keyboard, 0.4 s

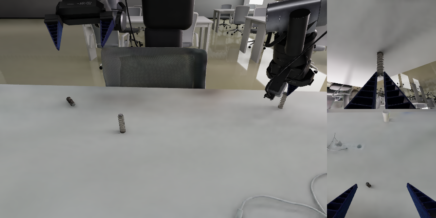R -204 93 470, 12 60 -79, -99 4 -12, 103. L 410 271 563, 34 89 30, -66 -1 75, 15. Camera 330, 0 51 86, 100 0 0

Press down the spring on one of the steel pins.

L> d1 f2 x15
